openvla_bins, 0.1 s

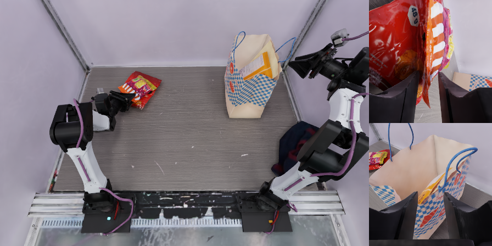R 409 -228 728, -66 -63 41, 75 -54 38, 40. L -266 -132 1003, 23 -63 74, 30 -68 -67, 28. Camera 855, -1 -50 -87

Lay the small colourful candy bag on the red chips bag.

128 128 128 128 128 128 115 127 133 123 127 128 128 83
